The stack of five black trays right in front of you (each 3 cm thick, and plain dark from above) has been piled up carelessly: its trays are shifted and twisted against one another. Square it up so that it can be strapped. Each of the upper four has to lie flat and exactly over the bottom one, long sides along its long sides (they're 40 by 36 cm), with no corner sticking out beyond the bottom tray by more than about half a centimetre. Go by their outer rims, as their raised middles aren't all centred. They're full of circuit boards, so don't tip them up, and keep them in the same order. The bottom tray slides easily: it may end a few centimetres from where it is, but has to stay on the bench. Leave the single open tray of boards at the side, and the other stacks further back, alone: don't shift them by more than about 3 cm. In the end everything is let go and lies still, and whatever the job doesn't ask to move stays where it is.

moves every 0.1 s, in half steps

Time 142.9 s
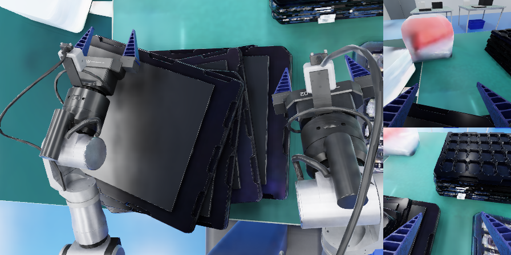C572 R502680288487557581599501516104e512676182 L394681314514527595599501485103e384677184

R492502491495502507500 L486502492495496497500
R484506480488504512500 L475504484489492494500
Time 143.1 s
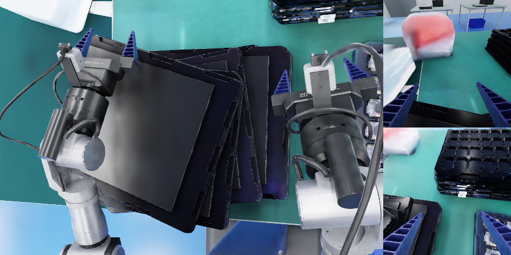C572 R501681286486560579599504515104e512676183 L393682313513530595599499487103e384677184

R472504470481506520500e522494520 L459506477484488491500
R465506466476506525500e531492525 L450506472481484487500e459494497
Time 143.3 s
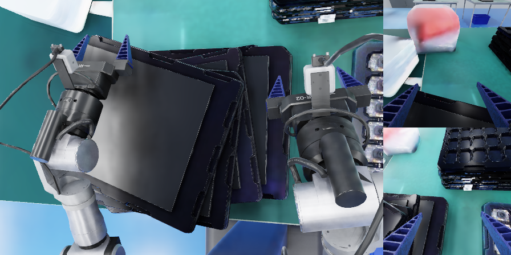C572 R498682283482565574598514511104e513675185 L388683311509535593600494492103e383677184

R467508463473506521500 L446506469479482487500e445490502
R467506463473510521500 L450508468478484490500
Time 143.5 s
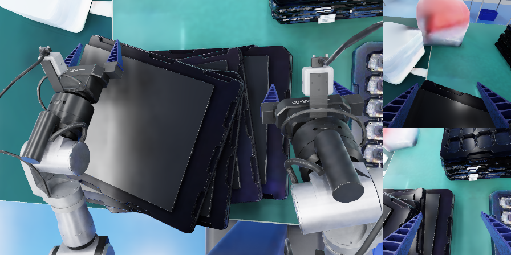C572 R494683278479571568597523506104e514675188 L383684307505543590599489500103e378676184

R467504463473512521500e508492533 L452506470477484488500
R467506463471514521500e559482532 L452502472479484487500e458486514
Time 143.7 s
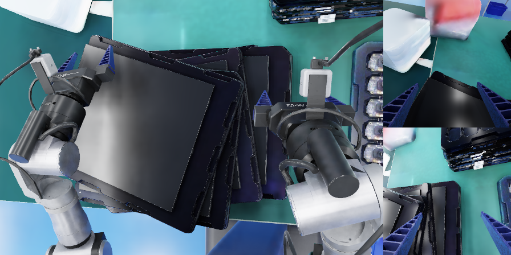C572 R490684274476575561595532498104e516674191 L378685304502551586598484507103e376675186

R472508467472516515500 L453502474479484487500e450484515
R472510467472516513500 L455504474478484490500
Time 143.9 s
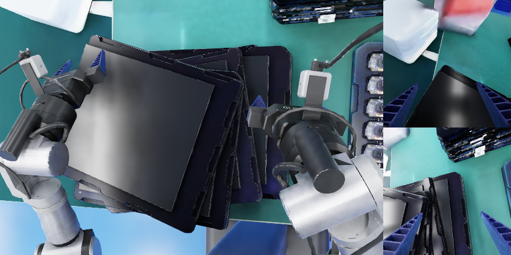C572 R488685272475579556593537490104e522672194 L374686302500556583597481512103e372674187

R472508467472516513500e578458539 L457502475479482487500
R476510468474520511500e564458537 L459502477479484487500
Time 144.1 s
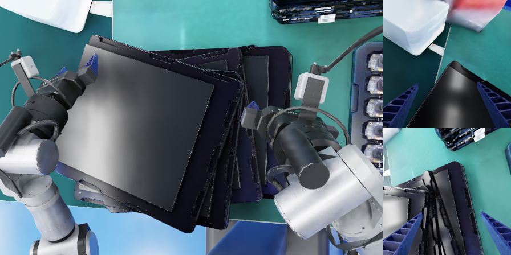C572 R484686267474584547588541476104e531667198 L369687298497564577595477522103e369672190

R476508470475522509500 L461504477479484487500e472484525
R474508468475522511500 L461506477479482487500e472482525
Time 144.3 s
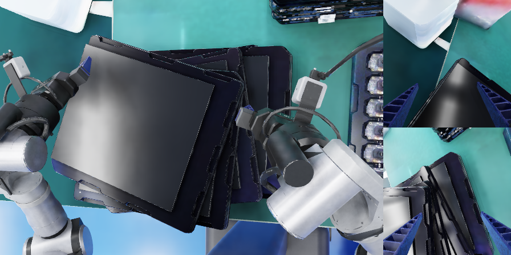C572 R481687263474587542584542465104e534664202 L365687295496570571592475530103e367670193

R477508472475524511500e523472528 L463508476477484488500
R479508473475526509500e523472526 L465506478477484486500
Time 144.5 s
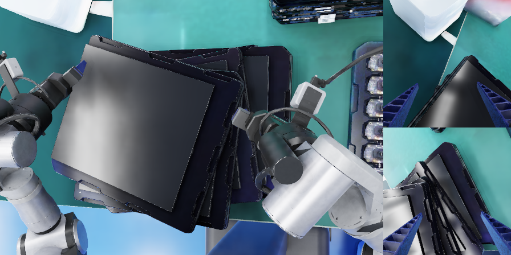C572 R479687260474590536578541452104e536661204 L361688293496576565589473537103e365669196

R479506475479526508500 L468504479479482487500
R479506475479526510500 L470504479479482487500
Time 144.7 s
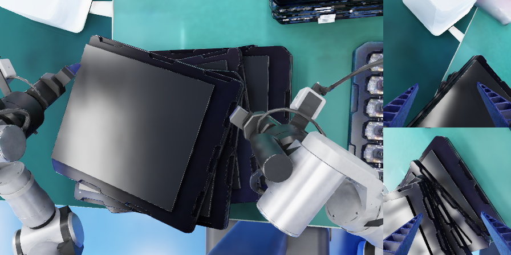C572 R477688258474592531571540441104e537660206 L358689290495581558585472545103e363667199

R477508474480528512500e506490511 L474506480477484486500e462468523
R477506476479530510500e506490511 L472506481477482486500e455464520
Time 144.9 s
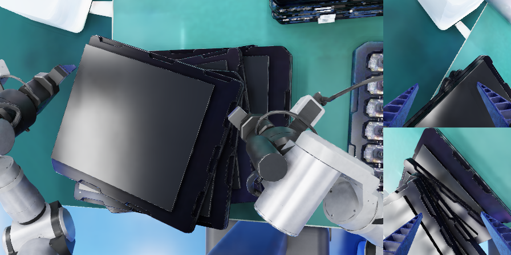C572 R474689255473593527561538431104e537659207 L355689288497586551580471553103e360663201

R482506477481528509500 L474508478477484488500
R482506477481528509500 L480506479477484488500
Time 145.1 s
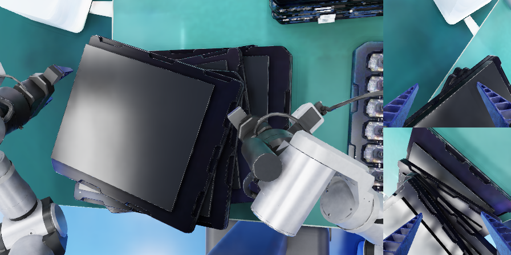C572 R473689253473593524555536424104e537659207 L354690286498589545577472558103e357661203

R481508475481532509500e502500500 L480504481477482488500e465462521
R479506475482532511500e508496499 L485504482477482486500e447450512
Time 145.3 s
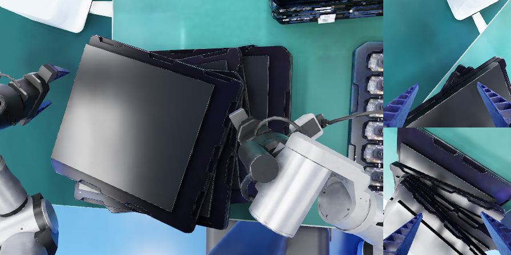C572 R470690250472594521543531415104e536659207 L352690285500592538571473565103e354658206

R482506477484530511500 L482508481475484488500
R482506479484530511500 L485508484477484488500
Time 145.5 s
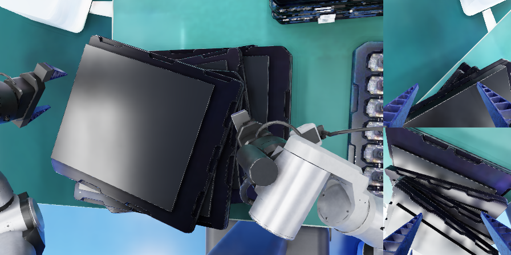C572 R469690248470594518531528409104e537660206 L350691283502595530566476572103e350652207

R482506477484530511500e506502489 L489506484477484488500
R482506479484532511500e516496489 L491506481477484488500e470450516
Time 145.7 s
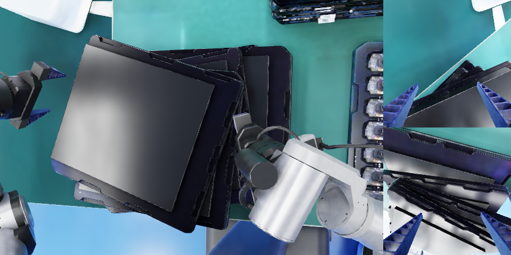C572 R466691246468593516518523404104e536661205 L349691281506597522560479577103e347648209

R484508477486532511500 L491504483475482488500
R484506477486532513500 L491506485475482488500
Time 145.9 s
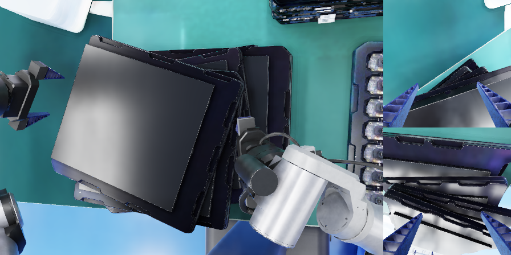C572 R465692244467593515506518402104e537661203 L348692279509599515554483583103e344643211

R481504475486532513500e512504477 L498504486477484486500
R482504481488530512500e521494484 L496504487479484487500
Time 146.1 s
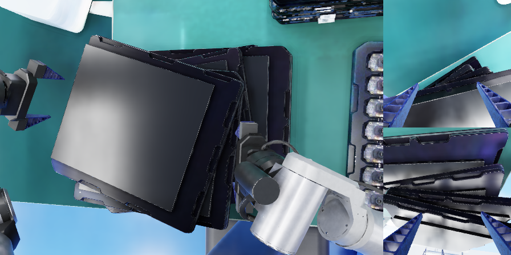C572 R462692242463592515489512401104e538662201 L349692278515599506547488588103e344639214

R491506485493516507500 L496502491486490492500
R494504489493514505500 L499502492489492494500
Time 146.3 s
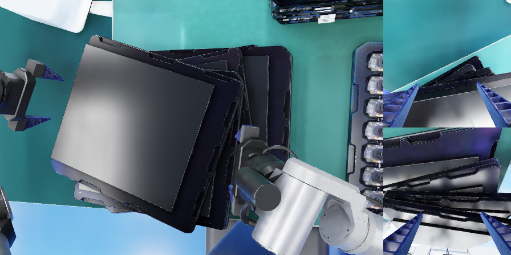C572 R461692240462591515483509402104e539662199 L348693277517598502544491589103e344636216

R492504489493516505500e519488494 L499502492487490494500e494470513
R492502487493516507500e528484495 L499502492487490494500e494468513
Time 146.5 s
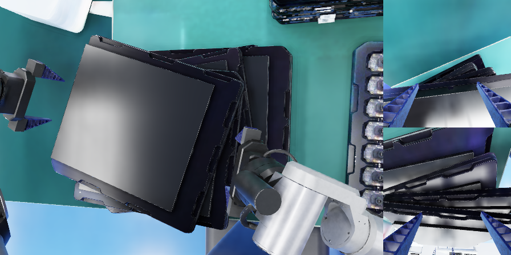C572 R460693239460590515477506403104e541661199 L349693276520598498540494591103e343634217

R496504489495514505500 L495502495489492496500
R492504489495514505500 L499502496489492496500
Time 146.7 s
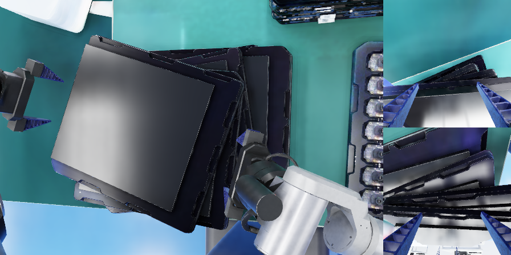C572 R460693239460590515473504404104e542661198 L348693276521598495538496592103e343632218

R490502488493514507500e512496490 L501500494489492494500
R492500489495510507500e517488495 L501502496493494495500e500478510
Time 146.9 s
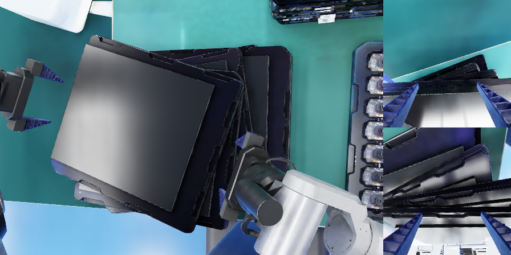C572 R458693238457589516466500406104e543660197 L349693275524597492535499594103e345630220

R501504494 Le494482501
R499502496 L493502497
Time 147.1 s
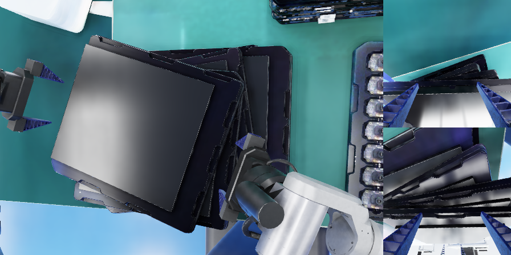C572 R458693237457589516466500406104e544660196 L349693275524597491535500594103e344629220

hold
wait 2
R494506503 L503504495
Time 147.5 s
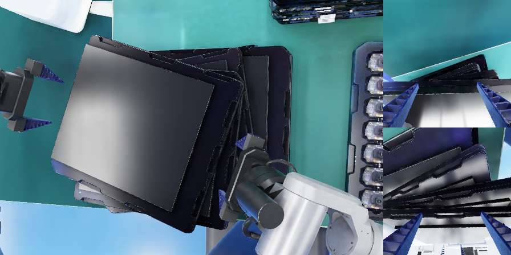C572 R458693237457589516466500406104e544660196 L349693275524597491534500594103e344629220

R489512506 L509510492
R477516508 L516518487
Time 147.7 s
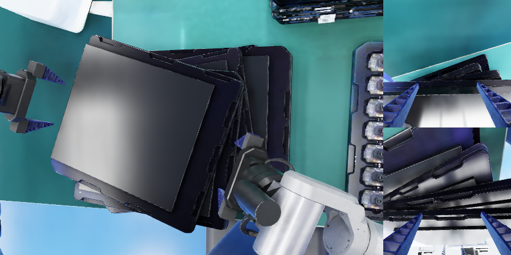C572 R457695238457589516465500406104e543660197 L350694274524597491534500594103e343630218

R472520511e485504519 L521522484e484502479
R475518509e489500518 L518520487e482492481
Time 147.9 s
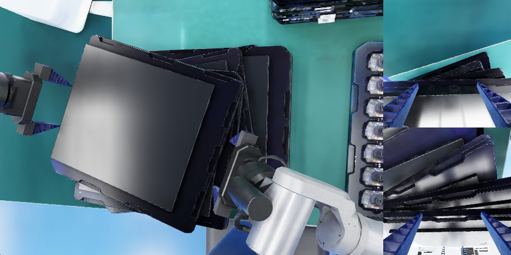C572 R455696239457589516465500406104e541661198 L352696273525596492534499594103e342630217

R483516507 L508516486
R483508507 L512508490
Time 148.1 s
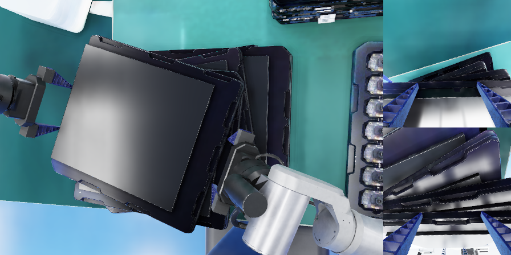C572 R453698239457589516466500406104e540661199 L353698271524597491534500594103e340630215

R483500507 L515502491
R485498507 L513500496e491484496
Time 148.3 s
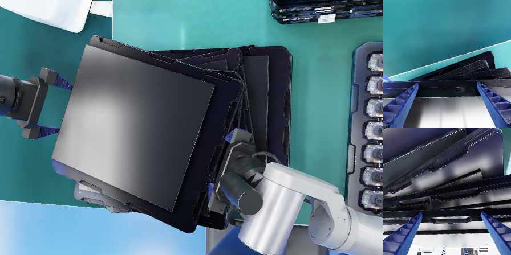C572 R451698240458589515466500406104e539662200 L354698271524597492534500594103e339630214

R485500505 L516500497e489480496
R489498506 L514500489
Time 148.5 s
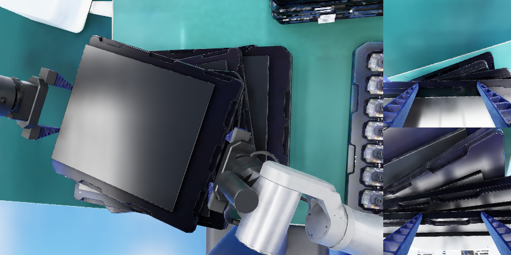C572 R451699240459590515466500406104e538662201 L354698271523597492534500594103e338628213

R493494507500496502500 L516500485497498496500
R499492508501492504500e514484512 L518500476497494494500
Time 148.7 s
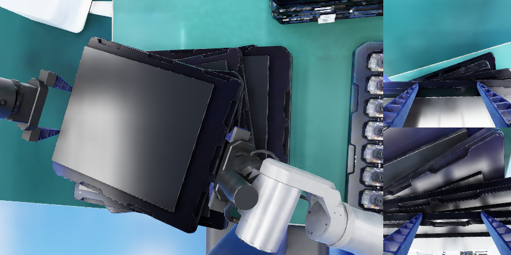C572 R451700240459590514467499406104e538662201 L354698269522597492533500595103e337628212

R504492511503490504500e520482509 L521500472499492496500
R507492515503488504500 L522500465499490496500e472480458
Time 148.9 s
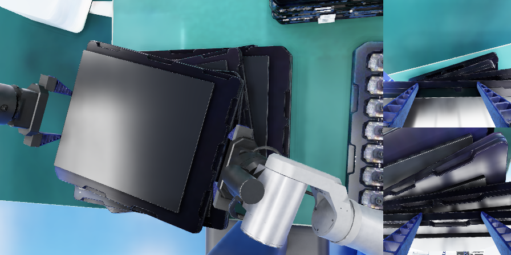C572 R453700241459590513470500405104e540659202 L354698267522597493529501596103e335627209

R509492515503486504500 L525498459499490496500e469474455
R506490513501488504500 L525500459499490496500
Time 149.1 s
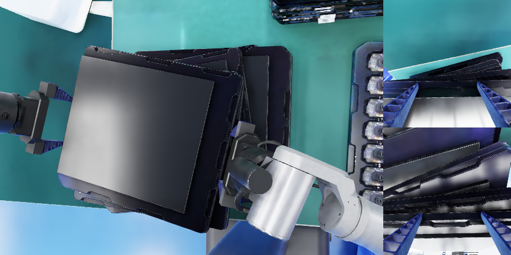C572 R456700242458590510476500403104e543658203 L356698262523597494523501597103e332624203

R504490511501490504500 L524500465499492496500
R500490512503492506500 L521498472499492496500
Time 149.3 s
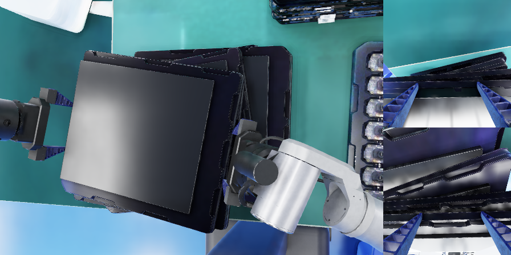C572 R457700242458590508479499402104e543657203 L356698259523597495520501598103e330623200

R496490509503496506500 L519498482499496494500
R493492507501496504500 L518498487499498494500
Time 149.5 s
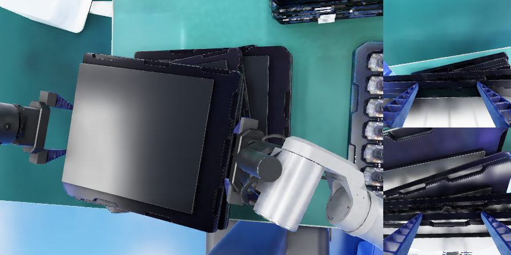C572 R458700243458590508482500402104e544656203 L357698257523597495518501598103e329622198

R493492507501494504500 L520498484501498496500
R496492509501496504500 L520498484501496496500
